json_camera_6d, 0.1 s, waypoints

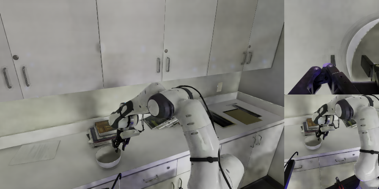R -155 390 1155, -13 97 23, -77 4 -63, 51. Camera 837, 0 -93 -36
{"arm": {"position": [-0.155, 0.390, 1.155], "rotation": [0.620, 0.257, -0.741, -0.773, 0.043, -0.633], "gripper": 0.051}}

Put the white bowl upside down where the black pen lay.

{"arm": {"position": [-0.162, 0.398, 1.158], "rotation": [0.614, 0.286, -0.736, -0.775, 0.040, -0.631], "gripper": 0.006}}
